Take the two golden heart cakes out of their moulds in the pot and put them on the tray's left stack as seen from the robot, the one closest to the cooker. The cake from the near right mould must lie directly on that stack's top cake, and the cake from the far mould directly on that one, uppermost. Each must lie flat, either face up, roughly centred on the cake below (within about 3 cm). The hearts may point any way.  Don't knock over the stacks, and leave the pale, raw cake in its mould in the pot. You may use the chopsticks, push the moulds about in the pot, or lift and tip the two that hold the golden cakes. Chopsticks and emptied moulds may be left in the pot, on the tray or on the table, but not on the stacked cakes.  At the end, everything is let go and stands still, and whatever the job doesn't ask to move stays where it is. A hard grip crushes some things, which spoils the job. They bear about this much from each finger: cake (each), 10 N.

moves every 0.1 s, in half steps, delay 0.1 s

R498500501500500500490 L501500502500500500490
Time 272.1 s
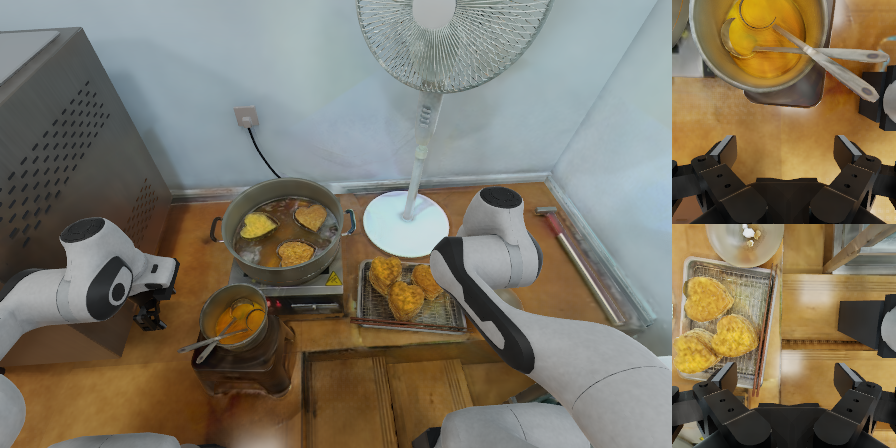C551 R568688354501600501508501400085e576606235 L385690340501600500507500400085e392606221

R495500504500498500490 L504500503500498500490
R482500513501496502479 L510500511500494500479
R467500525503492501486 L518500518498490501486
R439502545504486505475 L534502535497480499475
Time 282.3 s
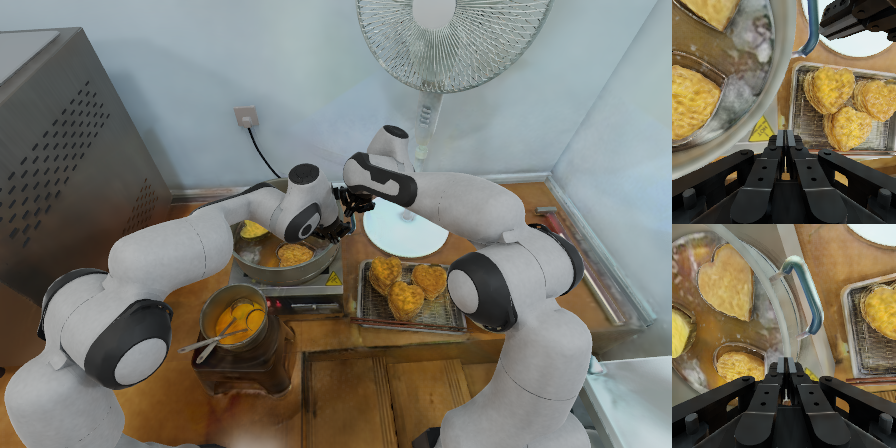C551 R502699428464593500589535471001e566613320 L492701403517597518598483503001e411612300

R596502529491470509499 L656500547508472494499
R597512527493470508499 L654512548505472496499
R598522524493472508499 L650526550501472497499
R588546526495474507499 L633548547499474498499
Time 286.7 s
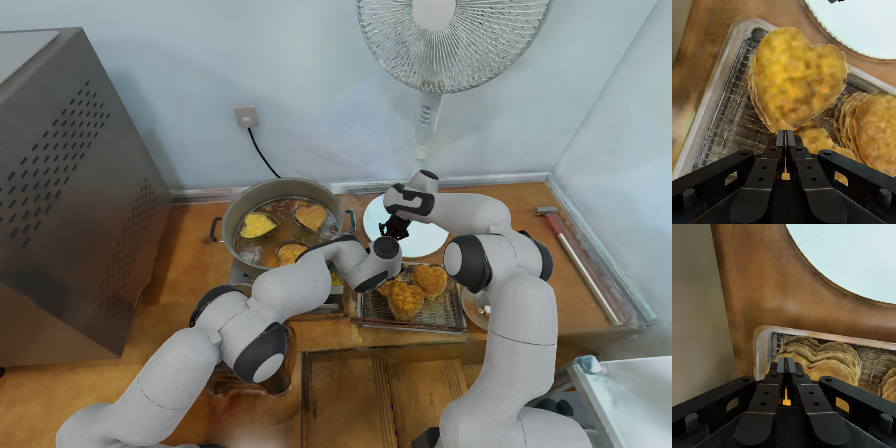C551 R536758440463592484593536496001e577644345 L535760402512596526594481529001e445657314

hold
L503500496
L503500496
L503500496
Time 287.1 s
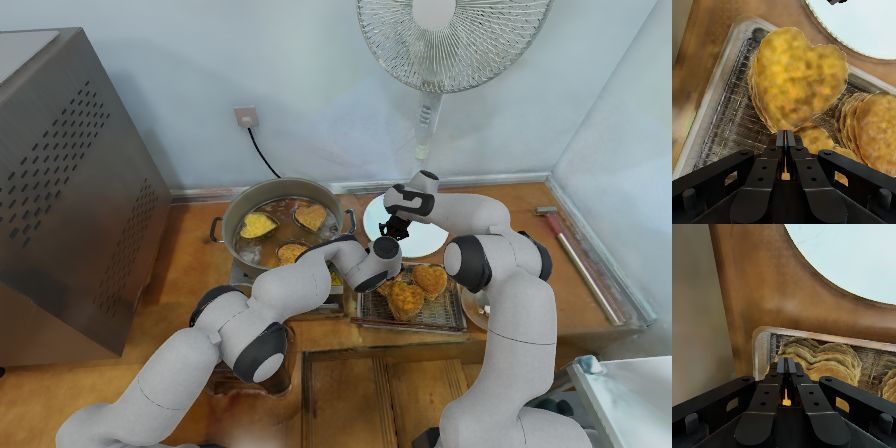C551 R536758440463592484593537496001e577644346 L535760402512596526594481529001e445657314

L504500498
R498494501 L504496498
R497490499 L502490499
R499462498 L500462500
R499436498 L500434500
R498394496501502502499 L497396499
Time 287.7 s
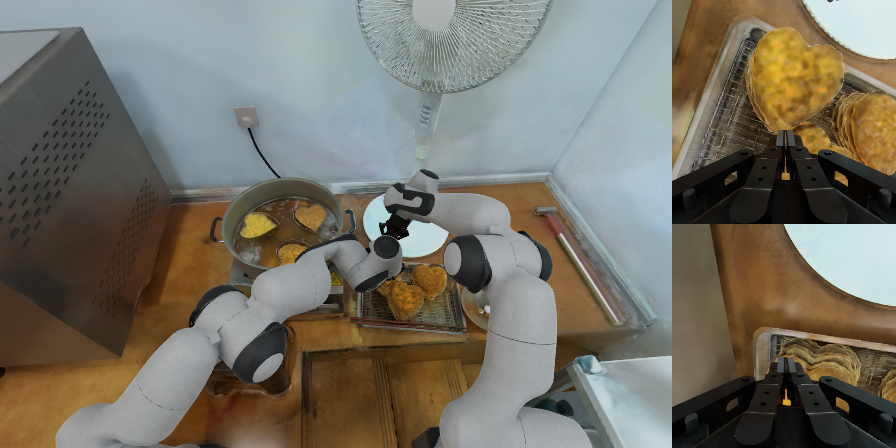C551 R536757440463592484593537496001e577643345 L536758402512596527594480529001e445655314

R497362495501504502499 L496370495496502500499
R495342489503510501499 L487352491492506502499
R490336485503512501499 L478348486487510502499
R474340479503518501499 L454352482486514502499
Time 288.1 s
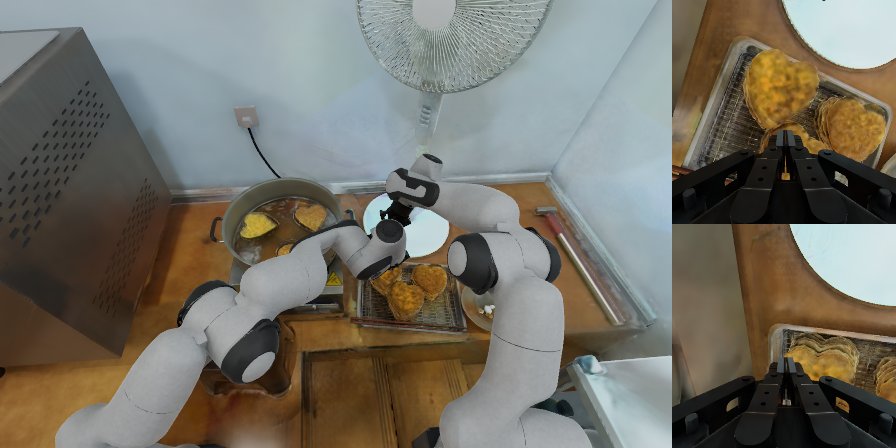C551 R536740443463592487593536495001e577636341 L536739403513596526594479529001e442647312

R457346472504520503499 L435356480483518502499
R434362465504524503499 L403372478480520501499
R417376462503524501499 L379382474479522501499
R400402459503524501499 L356406469479522501499
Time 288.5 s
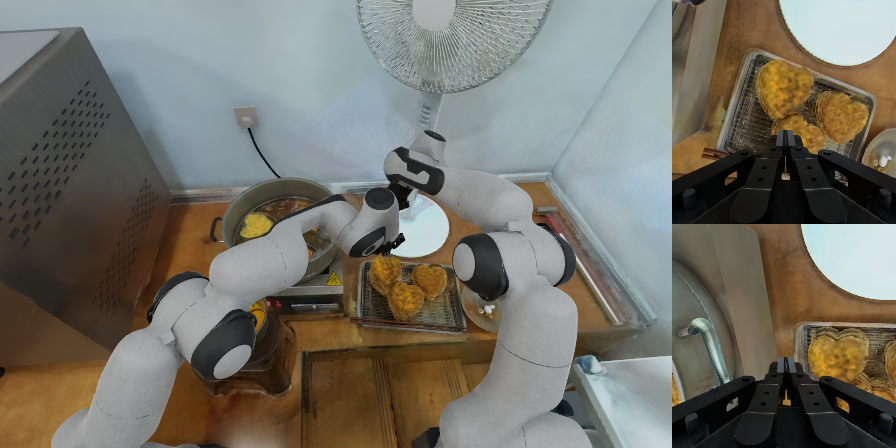C551 R529716444462592493592537487001e575626334 L528716402514597519595482523001e434633310

R391424459503526501499 L344426466480522501499
R386452462505526502499 L340452464480522501499
R389472467507528501499 L339472464480522501499
R389490467508528503499 L341490465480522501499
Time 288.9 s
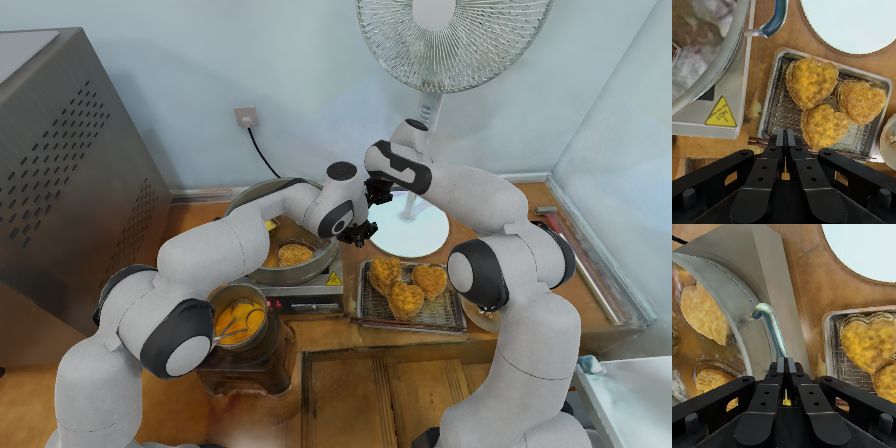C551 R513704440463593498590536477001e569620329 L506704401515599508597484516001e420620306

R390498466510528502499 L346498470480522501499
R392506465510528502499 L349504473481520498499
R393508463509528500499 L354508477481520498499
R395516462510528497499 L355516481483520497499
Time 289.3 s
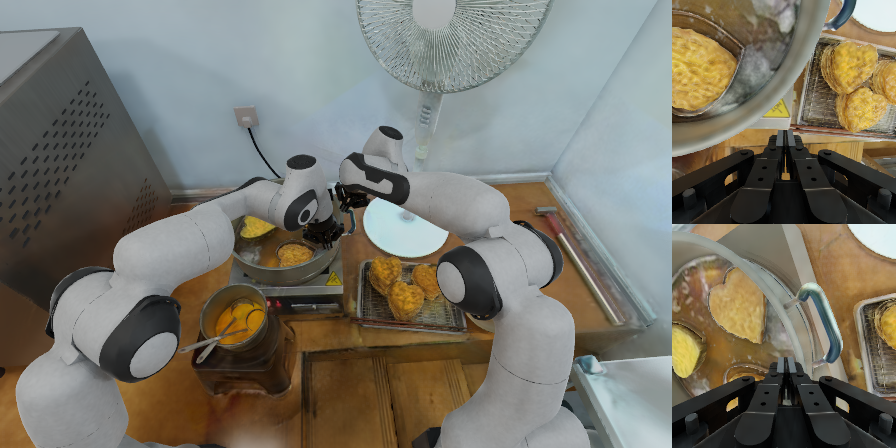C551 R494704437462592506586538467001e563619326 L482704398513599498599487508001e410613302

R397524461510528497499 L358522486483520497499
R402536463512528497499 L363532493482520495499
R408546465510526497499 L369542496484520494499
R421554469511524499499 L388548503487518495499
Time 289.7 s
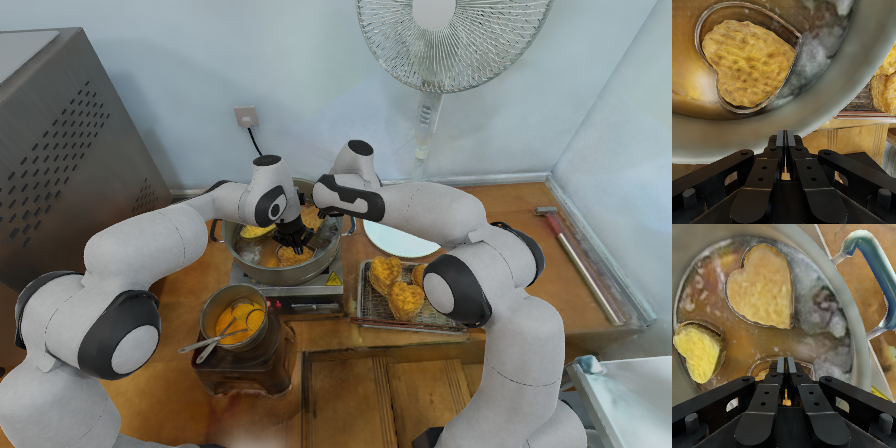C551 R476707431464592513582538457001e556619324 L459708397512599488599488500001e404610300

R431558476509520500499 L406552503487516495499
R452556483509516500499 L436548504491512495499
R469552491507514501499 L458546509493510495499
R486540498507510501499 L481540511495506494499
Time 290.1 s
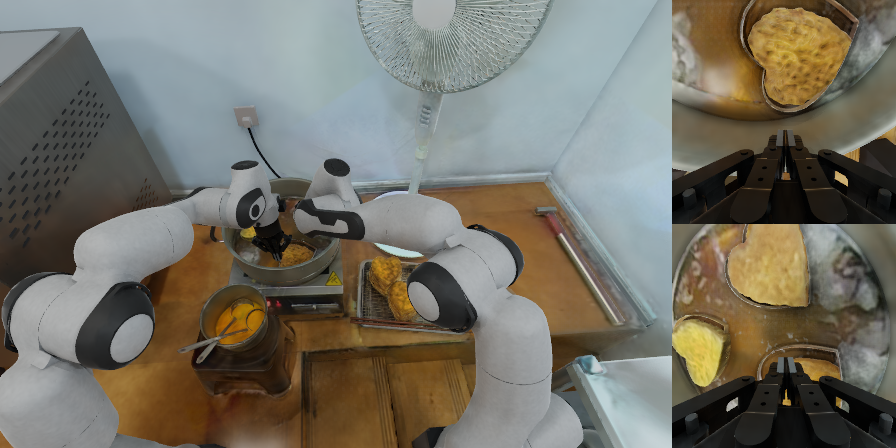C551 R463715427466592518579538451001e549621324 L443715396511598481599488494001e400610301

R496530502507508501499 L494534514497504495499
R504516503507506501499 L502524517499502494499
R506508504505504502499 L504516518
R507504501 L505510520
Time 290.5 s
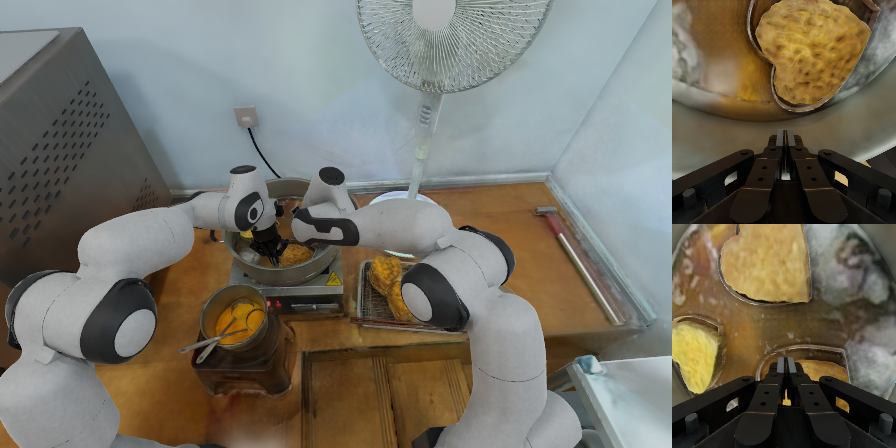C551 R462719427467592519577538449001e547623325 L441719395510597478599488493001e400611303

R507502501 L505508520
R506502499 L506508522
R506502499 L506508522
R505502497 L503508521
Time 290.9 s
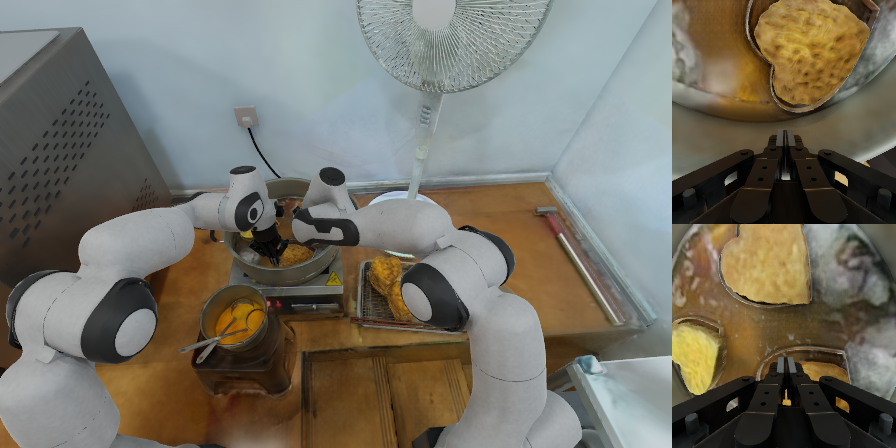C551 R462719427467592520577539449001e547623325 L441720395511597479599487493001e400611303

R505500496 L503506516
R505498496 L504502513
R502494495 L506498508
R502494495 L505496506
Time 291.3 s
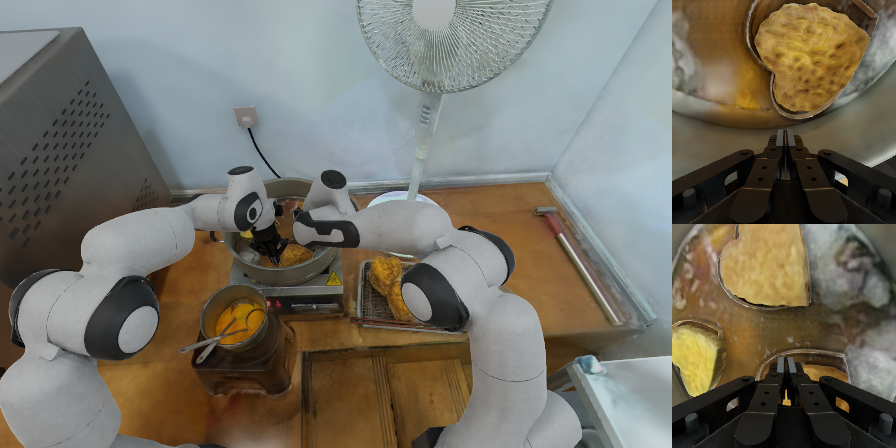C551 R462721427466592522576540449001e547623325 L441721397513597479599485493001e400612304

R502494495 L504498503
R501496497
hold
L498500496
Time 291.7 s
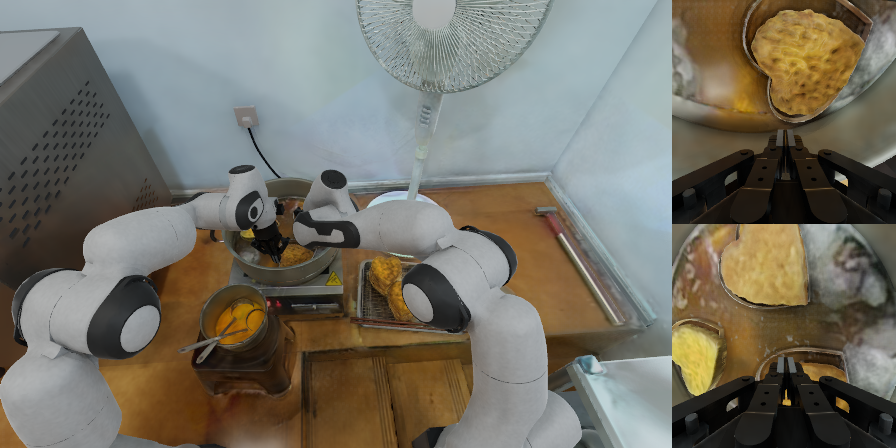C551 R462719427466592522576540449001e548622324 L442721398513597480599485492001e400613305

L498500496
L498498496
L498498496
L498498496
L498498496
L498498496
R498504501 L498500496
R498506501 L498502496
R497518499 L497514495
R497528499 L497526495
R497546499 L497544493
R494558501 L497558493
R492562502 L497564495
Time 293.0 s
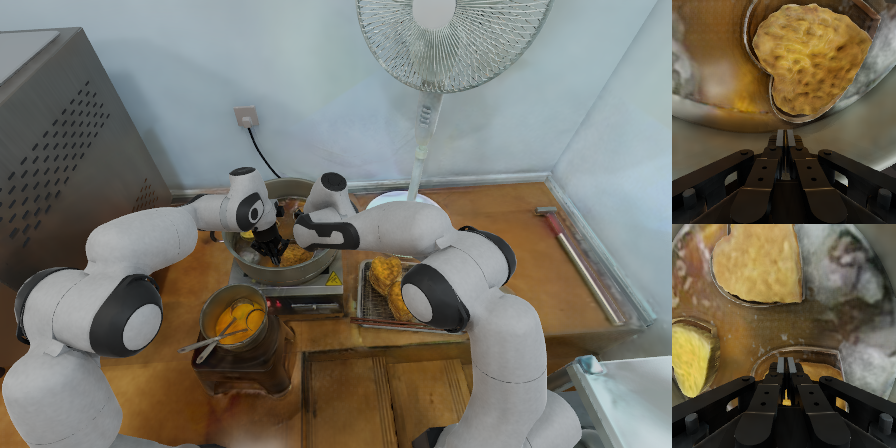C551 R463723425467592521576539449001e547623325 L441723397513597478599485493001e400613306

R493564503 L496564497
R493552503 L496554497
R494542505 L497544499
R495526507 L498528501
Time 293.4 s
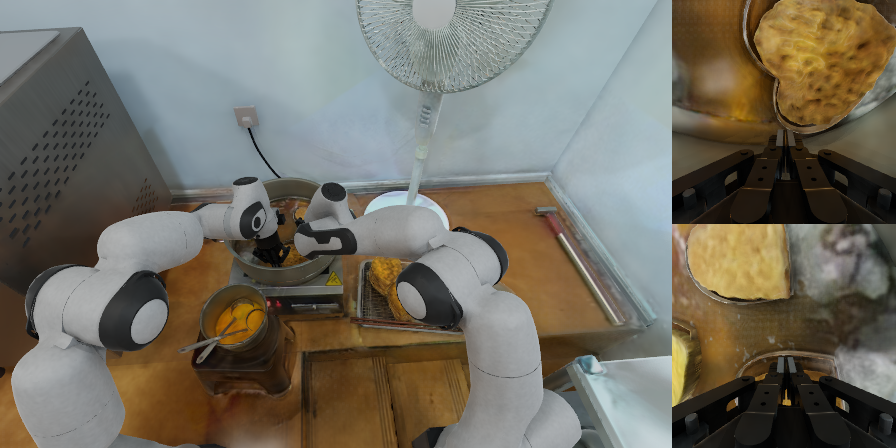C551 R462731424467592521576539448001e546626327 L441732396513597477599486493001e400615309

R495514509 L498518501506502499499
R495508509 L499510503506502499499
R495504509 L499508503506502499499
R495504507 L499506503
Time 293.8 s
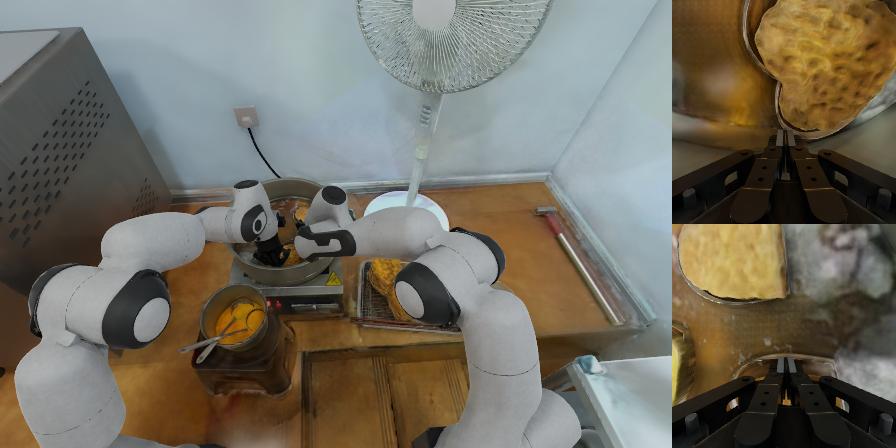C551 R462733425467592521576539448001e545627328 L441734396513597477599486493001e401616309

R496504506 L498506501
R498504505 L499506498
R498502505 L498502496
R498500505
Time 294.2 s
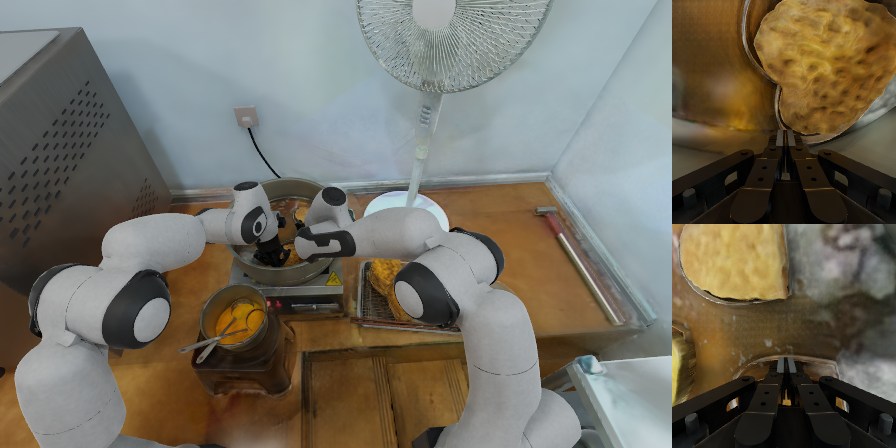C551 R462734425466592522576540449001e545627328 L441735396513597479599485493001e401616309

R497498504 L499496498
R497498504 L499496498
L499496498
L499496498
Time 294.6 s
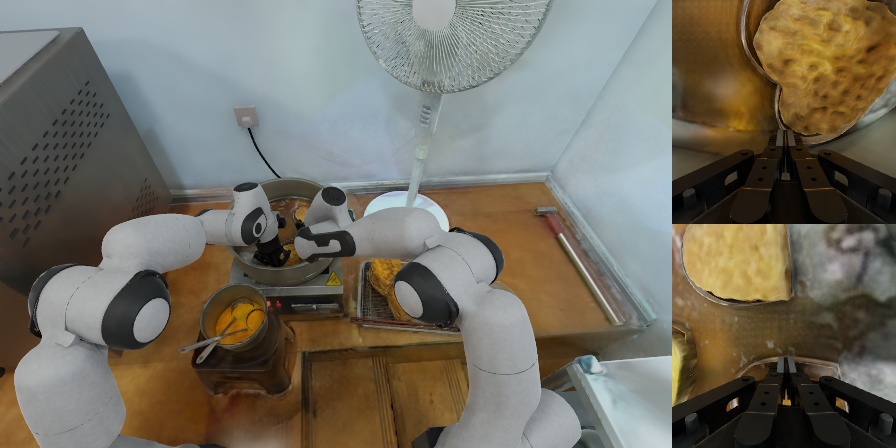C551 R462734426466592522576540449001e545628328 L441735396513597479599485492001e401616309

L499496498
hold
hold
hold
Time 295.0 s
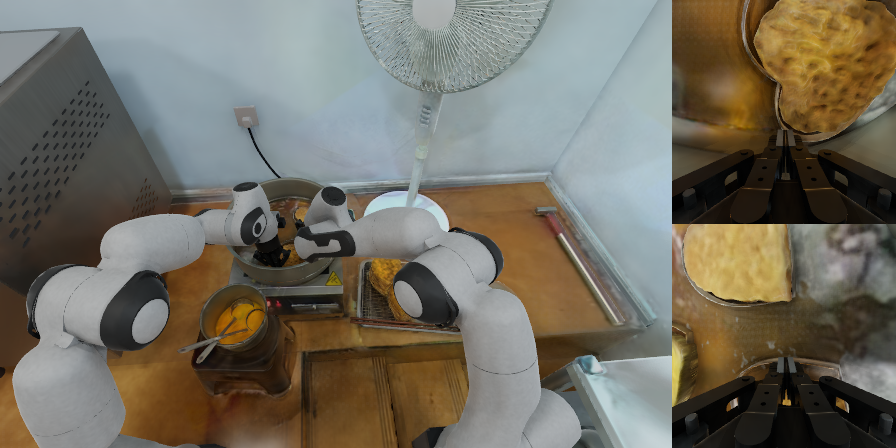C551 R462734426466591522576540450001e545628329 L441735396513597480599485492001e401616309

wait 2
R501504497 L501504502
R500508496 L501508502
R496512491 L504512509
R492514484 L510516515
R491512482 L511516519
R491512482 L513514523
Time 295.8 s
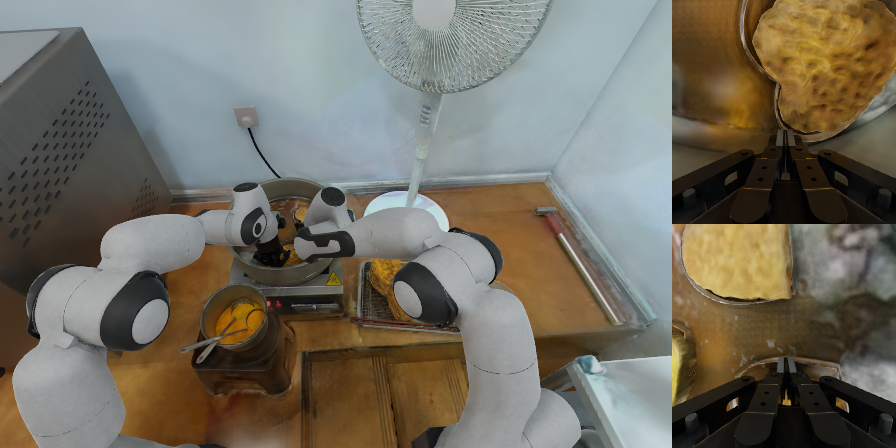C551 R461734425466592522577540450001e545628329 L441735396513597480599486492001e401616309

R496512482 L514512524
R502510481 L516510528
R504508476 L517504527
R504504467 L518498529
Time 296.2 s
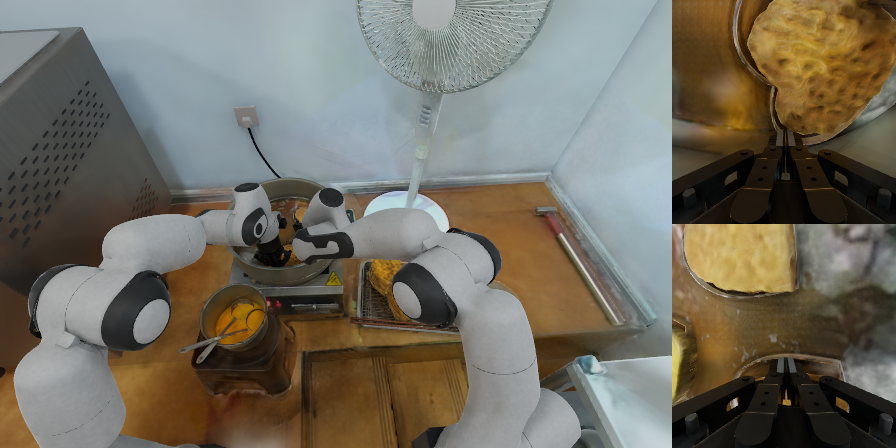C551 R460734425466591522577540450001e544628328 L442735396513597480599486492001e401616309

R506484462 L514476524
R507464454 L510454520
R508428452 L508418516
R507396450 L507386514
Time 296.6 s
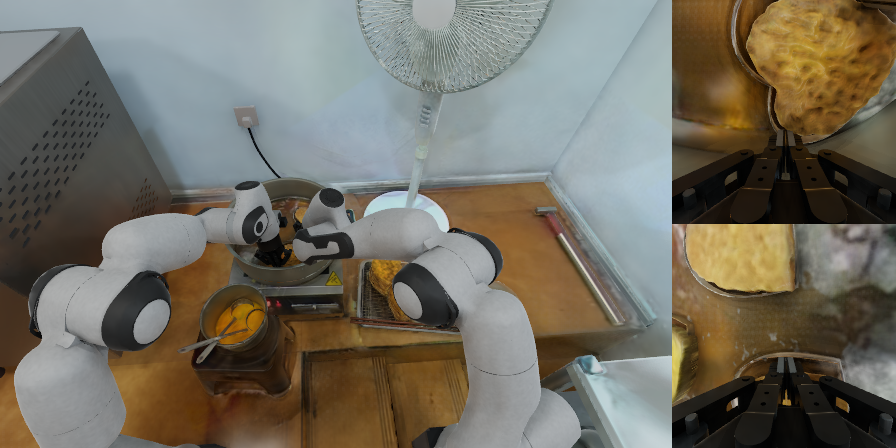C551 R460733424466591523577541451001e545627327 L442733396512597479599486491001e401615308

R509374454496500497499 L518364514502496499499
R513364454493498499499 L528354513504492498499
R526372461491494500499 L554366516507486497499
R536384469489490501499 L578382518508482494499
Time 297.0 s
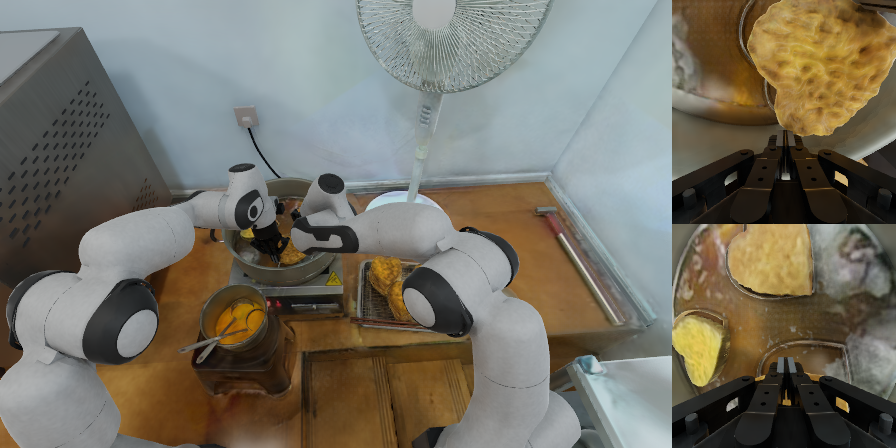C551 R461716424466591524577542452001e548620322 L443715396512597480599486491001e400611302

R553410477487482502499 L608414521513476489499
R563432483487474502499 L628440523514472489499
R575458486487470504499 L644470528518468487499
R584474486487466504499 L653490533522466485499
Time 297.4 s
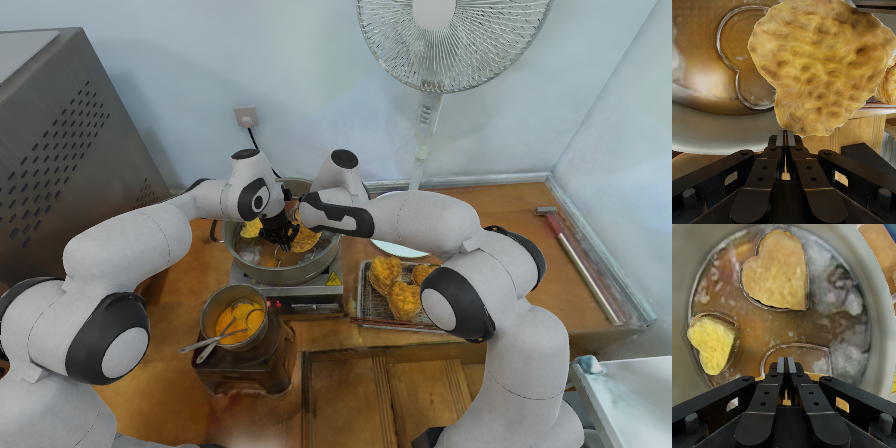C551 R471702426465592520581540458001e554614318 L455702397517598488599483500001e402608297

R588486484487464504499 L658500537524464486499
R589490482485464505499 L657508540524462486499
R588492480486462507499 L655510545523460489499
R589492482487462506499 L654508552522460491499
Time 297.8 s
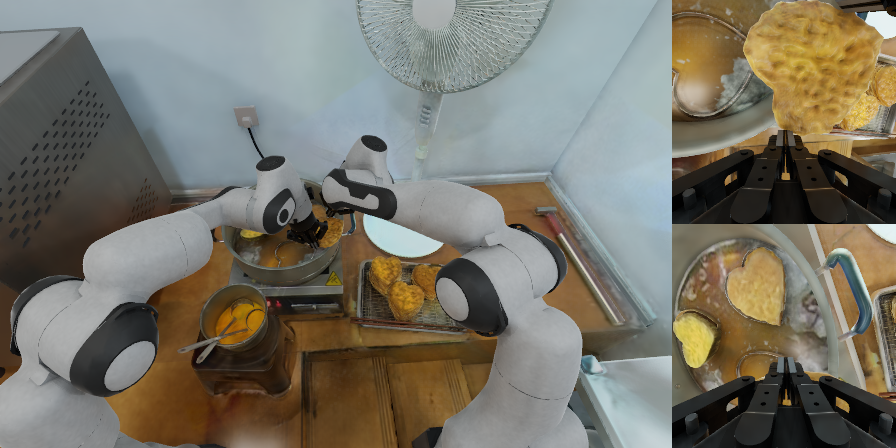C551 R487700430463592511587539470001e561614319 L478701398523597502596477513001e407608296

R588492484487462506499 L654504557522462494499
R591494490489462505499 L656500562518462496499
R592496493489462505499 L656500565514462498499
R594500497489462505499 L657504569513460498499
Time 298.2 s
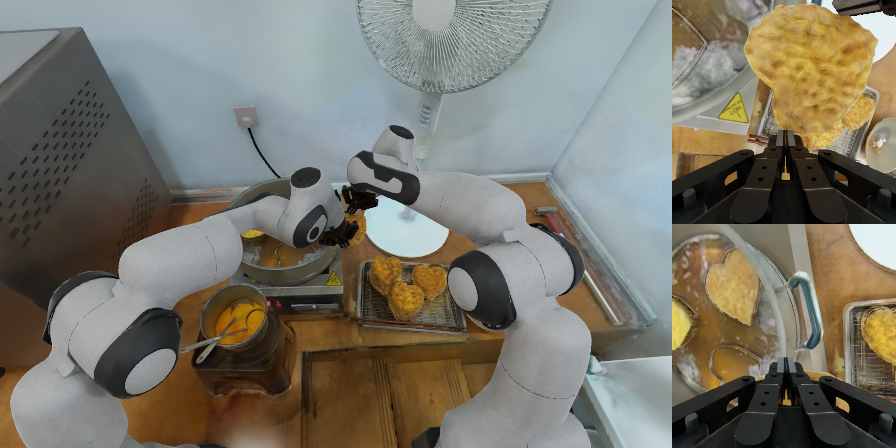C551 R504700432462592502591538485001e567614321 L500701399524596515592472527001e415612298

R596512496490464507499 L654516570511460499499
R598524495492464506499 L649530570507462501499
R589550495491466504499 L631556566505466502499
R581568497491470504499 L616576562504468503499
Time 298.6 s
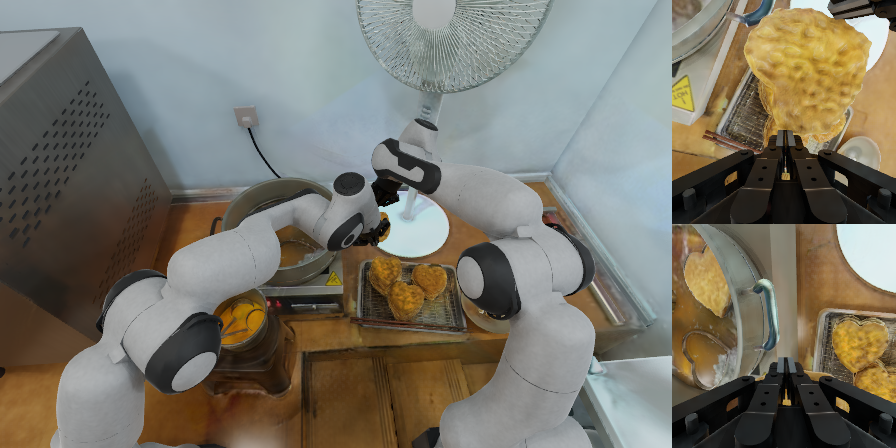C551 R521702434461592495592539499001e572616324 L523703401523595522586470541001e427622303

R561594497492476502499 L587600556504472503499
R547612500492480502499 L566614550504476505499
R527624496494486501499 L540624545504482505499
R513630496496490502499 L524628546505488502499
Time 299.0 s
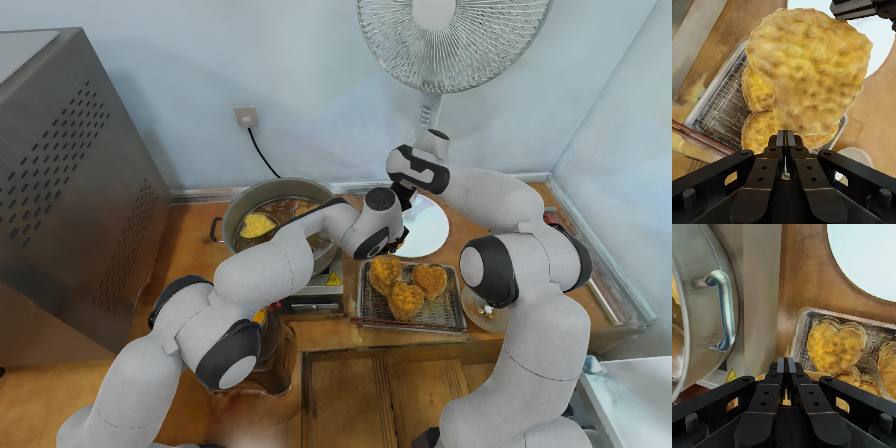C551 R532716435462592488592539508001e576622330 L536717403520595523581471550001e439635307

R505632493498494501499 L515630546505490502499
R501632488 L510632544506492499499
R500630487 L508632540506492499499
R500630487 L509632538506494499499
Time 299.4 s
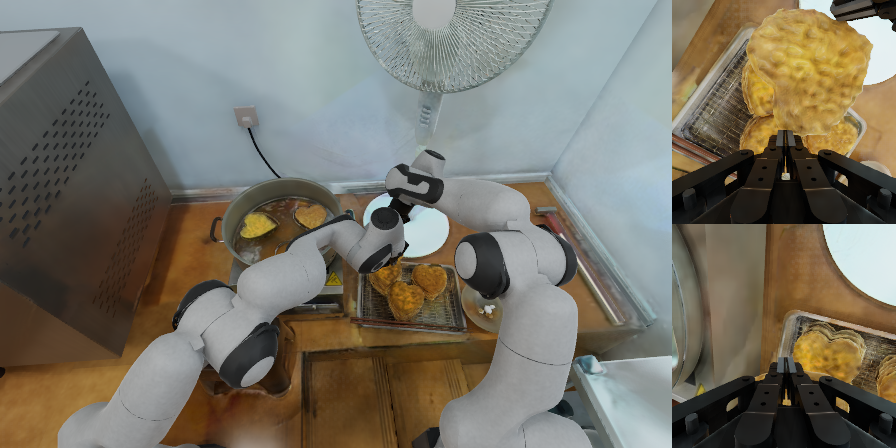C551 R533736436461591486591540510001e577630337 L538736404518596523581472552001e443646310

R501622488 L508624536506494499499
R500614491 L508616536508494498499
R501596493 L507598537508494498499
R500580496 L505582538508494498499
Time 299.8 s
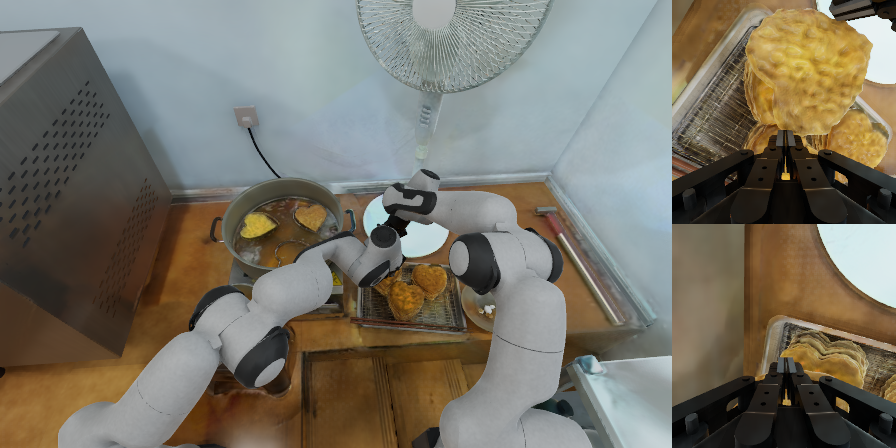C551 R533754436461591486591540510001e577638342 L538755403518596523581473552001e446656312

R500558496 L502560537508494498499
R501542493 L499542536507494497499
R502524490 L499526534507494497499
R501512488 L500516531505492497499
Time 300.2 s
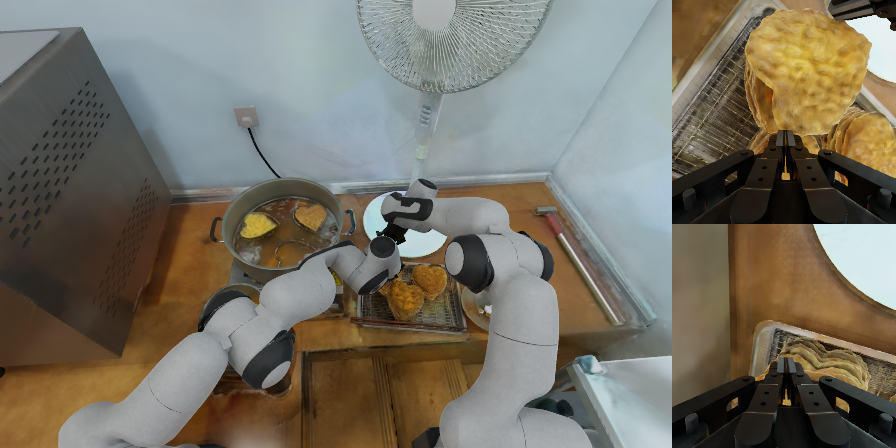C551 R533763436461591486591540510001e577643345 L538764403518596524581472552001e448662313

R502506490 L499508529506492499499
R502504490 L500506527506494499499
R501504497 L500506513506494499499
R500504504 L503506501505494497499
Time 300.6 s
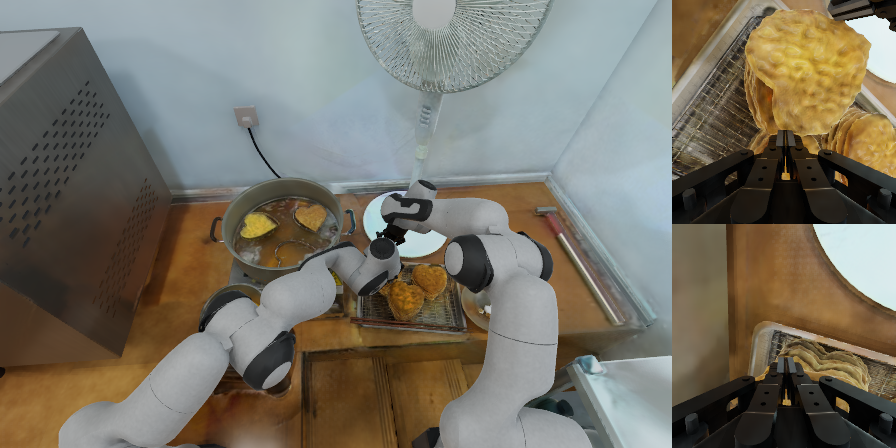C551 R533764436461591486591540511001e577644346 L538765403518595524581472552001e448662313

R498498510 L502504490504494498499
R499492516 L499502479503494501499
R501478515 L492488479501494502499
R503466512 L488476484501494502499
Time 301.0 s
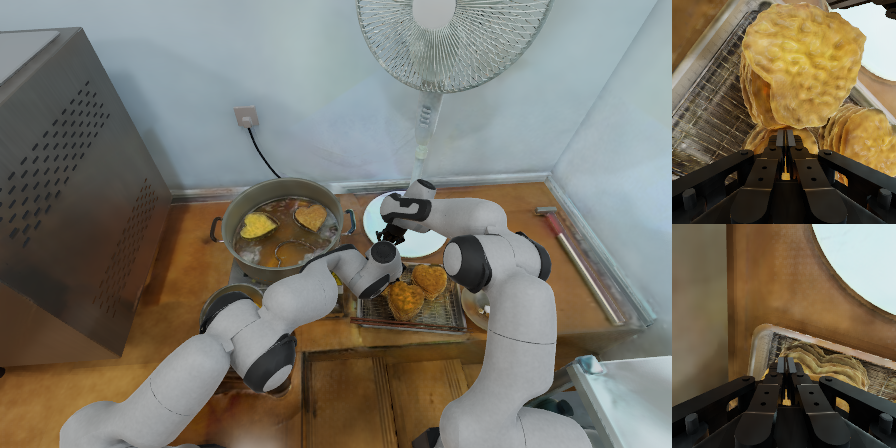C551 R533764438462591487591540511001e577645346 L540765402519595526580470551001e449662312

R505466506 L484474490501494502499
R505468502 L482478495501494502499
R505476496 L483490497499494503499
R505480493 L485500496
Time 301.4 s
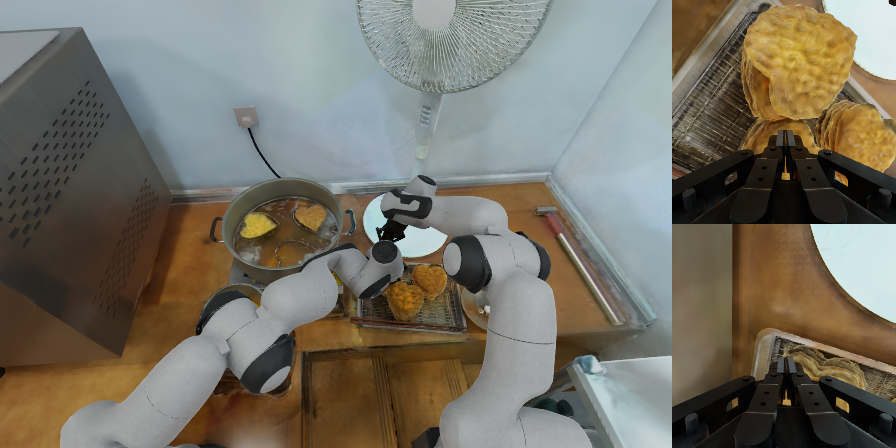C551 R533761440461591487591540512001e577645346 L540760401519595527580469551001e449658311

R505484491 L488506497
R505484491 L489508496
R505484491 L490506498
R504486494 L490506498
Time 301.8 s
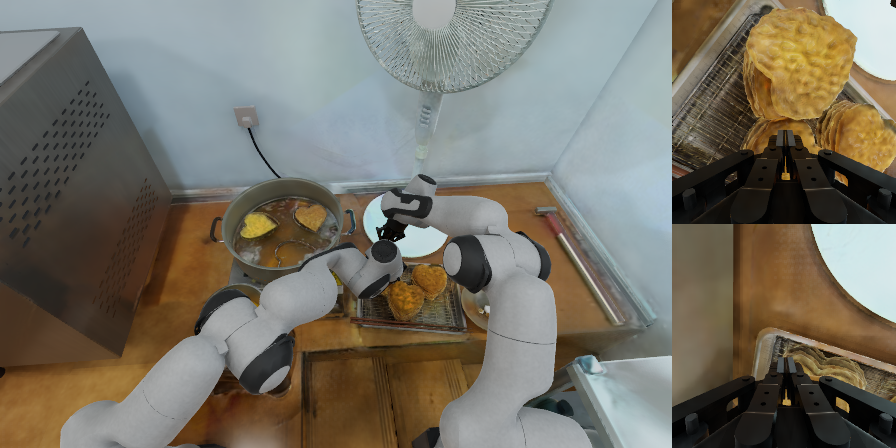C551 R533761439461591486591540512001e577644346 L539760400519595526580470552001e448657311

R505488496 L491504500
R503494496 L493502499
R500500496 L496500500
R500502496
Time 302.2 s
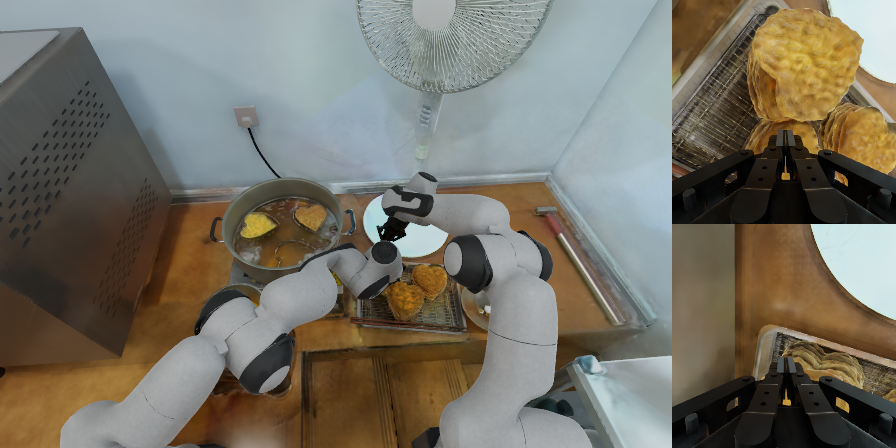C551 R533758439462591486591540511001e577643345 L539761400518595527579470553001e448657311

R500504496
R498504496
hold
hold
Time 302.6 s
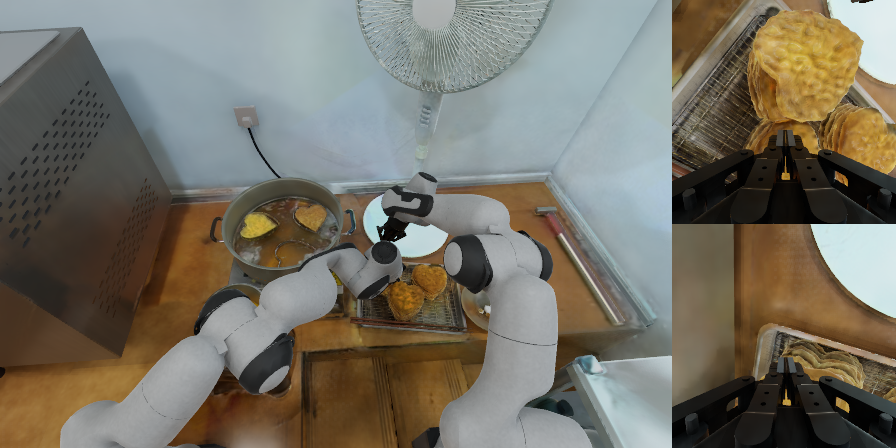C551 R533759439462591485591540511001e577643345 L539761400517595527579470553001e448656311

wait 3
R499492503 L499492498
R499486503 L502486499
R501450502 L502448499
R500418500 L501416497
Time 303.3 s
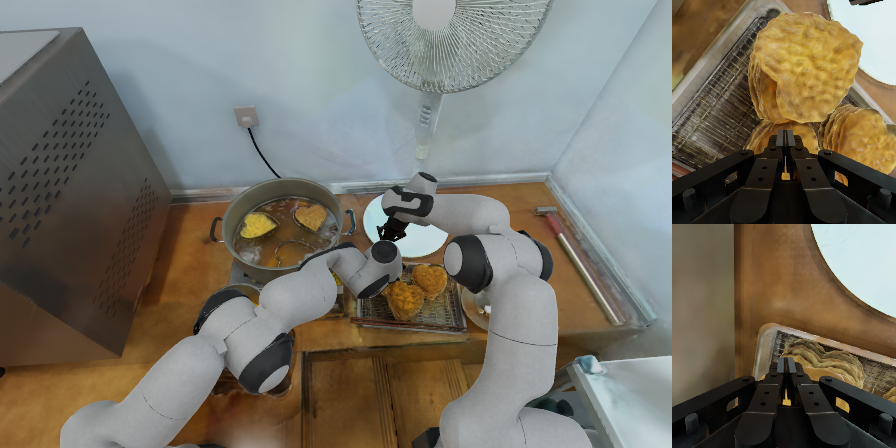C551 R533758439462591486591540511001e577642345 L538760400517595527579471554001e448655310

R498376496500504500499 L499374498501508502499
R499348494498508501499 L497346495503514505499
R496332491497514499499 L488332497505528511499
R492328488497520499499 L480330496509540514499
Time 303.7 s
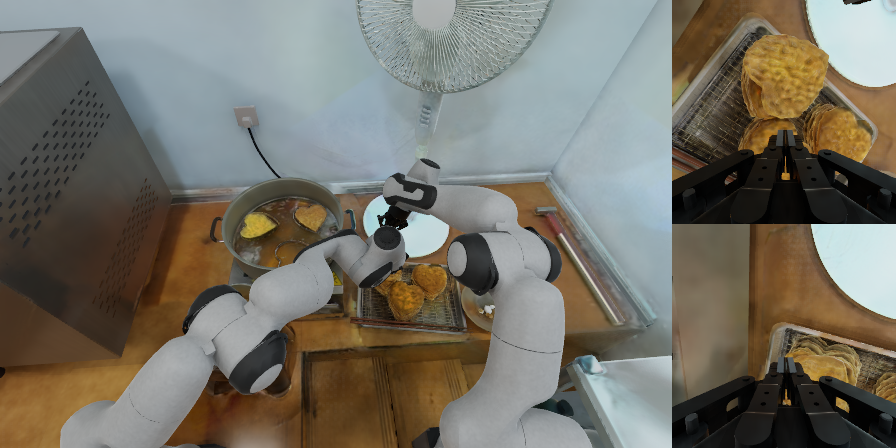C551 R533742441463592488592538509001e576635341 L539742402517595528581471551001e446647309

R482336491497526499499 L461340507510552517499
R474346492496530500499 L446350517512558521499
R466372499496534500499 L425376529513562523499
R460392504495534498499 L412396538514564524499
